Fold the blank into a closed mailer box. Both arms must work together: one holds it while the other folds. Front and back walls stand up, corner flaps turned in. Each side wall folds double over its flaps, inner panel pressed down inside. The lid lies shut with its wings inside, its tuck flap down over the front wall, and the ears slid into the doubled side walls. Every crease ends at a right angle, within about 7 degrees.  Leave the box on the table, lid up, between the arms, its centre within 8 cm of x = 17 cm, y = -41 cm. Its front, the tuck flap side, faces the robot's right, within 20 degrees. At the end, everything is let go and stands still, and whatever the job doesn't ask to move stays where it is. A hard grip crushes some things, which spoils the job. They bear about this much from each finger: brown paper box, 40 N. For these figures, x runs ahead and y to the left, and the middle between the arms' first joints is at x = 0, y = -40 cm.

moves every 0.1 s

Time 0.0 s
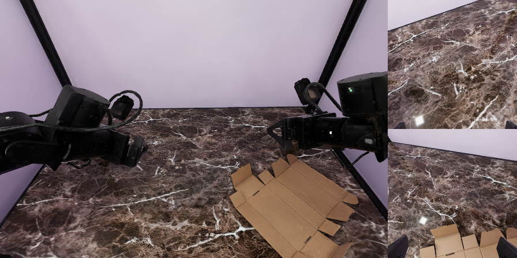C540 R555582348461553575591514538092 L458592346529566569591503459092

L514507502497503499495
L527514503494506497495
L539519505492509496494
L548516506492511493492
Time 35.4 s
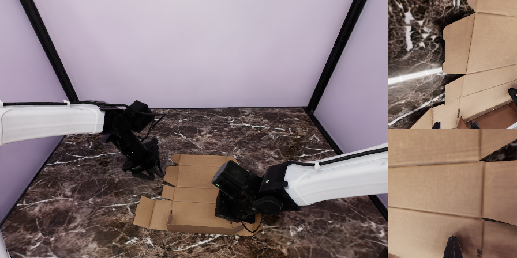C540 R519643324470590532593534490000 L471629345545589493589455502026

R498505500 L507486541516501476500
R498505500 L509492531515501477500
R498505500 L510499523513501478500
R498505500 L508501515510501481500
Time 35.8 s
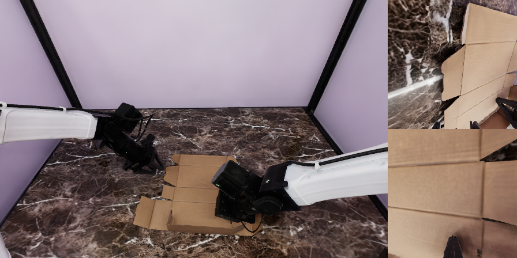C540 R519643324470590532593534490000 L471632352561580500580439500026

R498505500 L506499519510499482500
R498505500 L507496521511499482500
R498505500 L506500518509499483500
R498505500 L505501516507499485500
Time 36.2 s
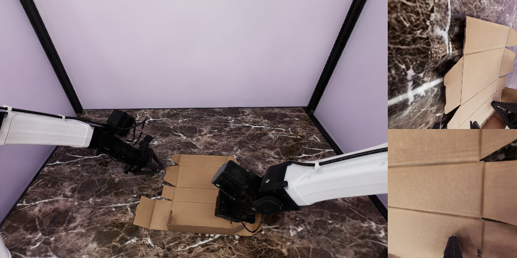C540 R519643324470590532593534490000 L471634355570571505571430498026

R498505500 L506501514506499489500
R498505500 L506501510505499492500
R498505500 L506502507504500494500
R498505500 L505503506503500496500
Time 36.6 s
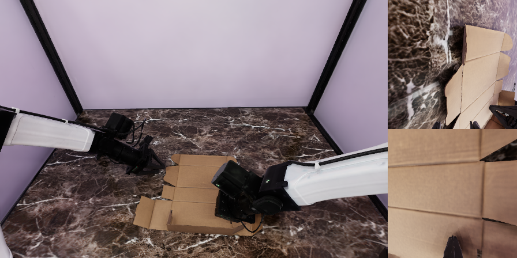C540 R519643324470590532593534490000 L472636357574567507567426497026

R498505500 L504506505503500497500
R498505500 L503504504503500497500
R498505500 L503501503503500497500
R498505500 L503499503502500497500
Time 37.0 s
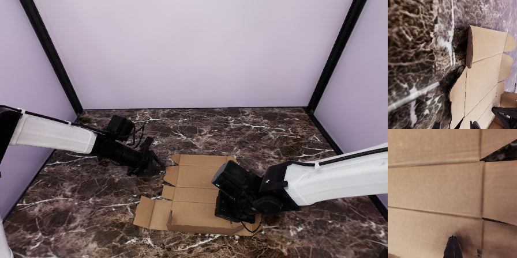C540 R519643324470590532593534490000 L472638357574566507567426497026

R498505500 L503498503502500497500
R498505500 L503498503502500497500
R498505500 L503498503502500497500
R498505500 L502498502
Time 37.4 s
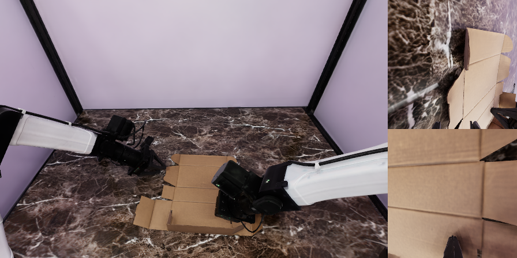C540 R519643324470590532593534490000 L473638358575565508566425496026

R498505500 L501499501
R498505500
R498505500
R498505500
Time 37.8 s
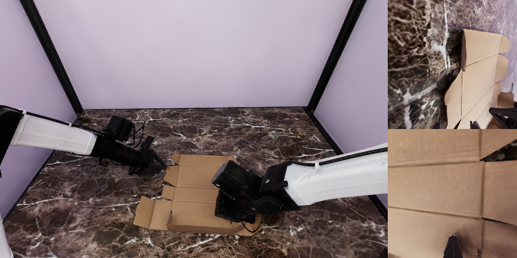C540 R519643324470590532593534490000 L473637358576564509564424495026

R498505500
R498505500
R498505500
R498505500 L500504500
R498505500 L501508500
R498505500 L502509500
R498505500 L503508500
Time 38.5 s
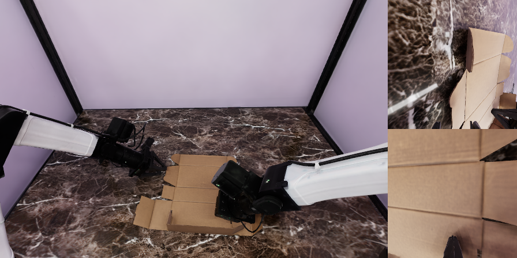C540 R519643324470590532593534490000 L473640358576564508565424496026

R498505500 L510503500
R498505500 L516499500
R498505500 L519497501503500500500
R498505500 L521495501506500501500
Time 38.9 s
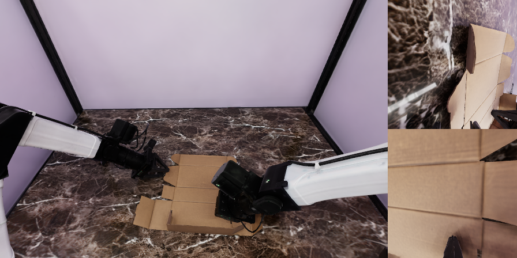C540 R519643324470590532593534490000 L476640357577564507564423496026

R498505500 L515495504506500501495
R498505500 L509496507506499501495
R498505500 L504496508505498502492
R498505500 L503497507504498502495
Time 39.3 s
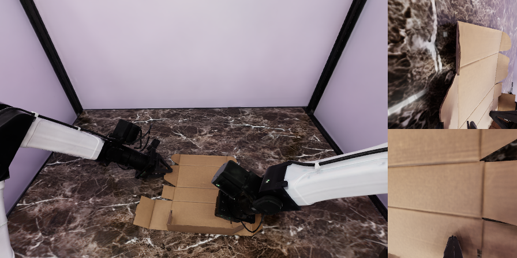C540 R519643324470590532593534490000 L478640357577563508563423494019

R498505500 L502498506504498502500
R498505500 L503498506504498502500
R498505500 L503497505503499501500
R498505500 L502497503
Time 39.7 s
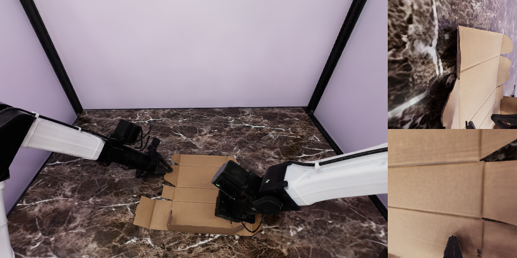C540 R519643324470590532593534490000 L479640358576564510565424494017

R498505500 L501497503502500500495
R498505500 L501497503501500500495
R498505500 L501496502501500500493
R498505500 L501496502501500500495
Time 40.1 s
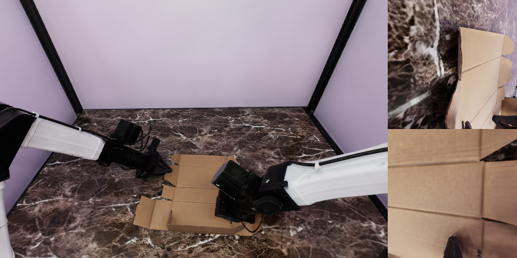C540 R519643324470590532593534490000 L479640358576564511565424494009

R498505500 L502496502
R498505500 L502496501
R498505500 L502497501
R498505500 L500498500
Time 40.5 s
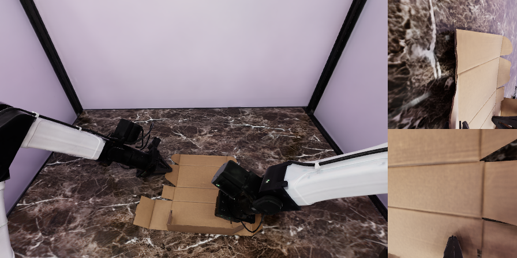C540 R519643324470590532593534490000 L479640358576564511565424493006

R498505500 L500499500500500500495
R498505500 L500499500500500500495
R498505500
R498505500 L497501499
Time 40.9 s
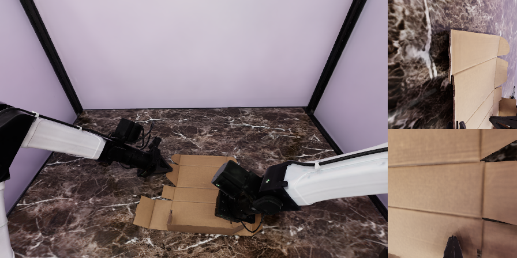C540 R519643324470590532593534490000 L480639358576564511564424493001

R498505500 L497501499
R498505500 L497501499
R498505500 L497498499500500500506
R498505500 L497496498
R498505500 L498491496
R498505500 L498486495499501501500
R498505500 L498481492
